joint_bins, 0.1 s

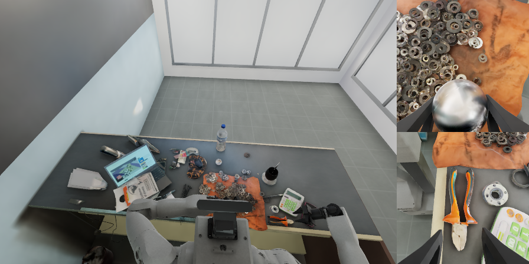R joints 46 -56 -39 103 -19 9 90, 309 -501 94, 3 71 -71, 100 -4 1, 41. L joints 45 36 -81 -124 66 54 -20, 349 -121 67, 18 -59 -78, -95 -31 2, 53. Camera -67 67 1247, 67 4 -74, 5 -100 -1

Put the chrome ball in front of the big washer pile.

128 128 128 128 128 128 128 121 133 124 123 130 131 125 126 35
